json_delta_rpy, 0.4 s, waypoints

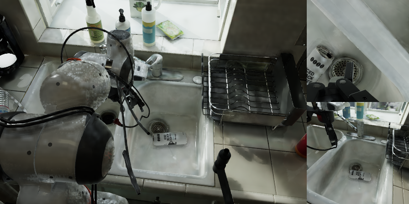R 463 14 63, 0 1 -100, 64 77 1, 72. Camera -159 -222 919, 60 12 -79, 20 -98 0

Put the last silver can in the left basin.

{"arm": {"position": {"x": 0.5, "y": -105.4, "z": -39.0}, "rotation": {"roll": -0.8, "pitch": 0.3, "yaw": -15.3}}}
